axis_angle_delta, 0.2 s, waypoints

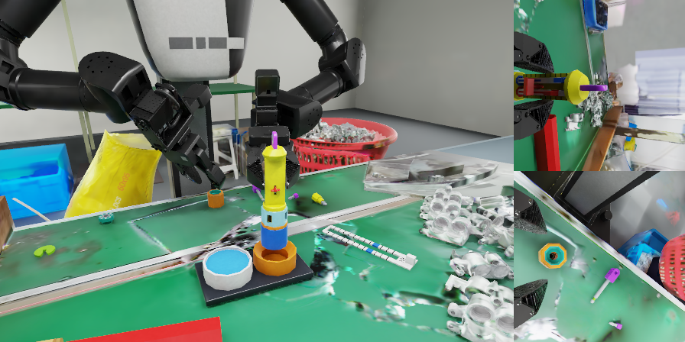R 133 -28 69, -33 46 -82, 84 55 -3, 60. L 419 3 169, 90 -37 -24, -39 -92 0, 33. Camera 835 -222 366, -85 39 -34, 42 91 -2

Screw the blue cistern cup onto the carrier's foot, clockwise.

right position: -0.3 0.6 -0.1; rotation: -0.18 -0.61 0.77 2.5; gripper: 6.1
left position: 0.0 0.0 0.0; gripper: 1.7
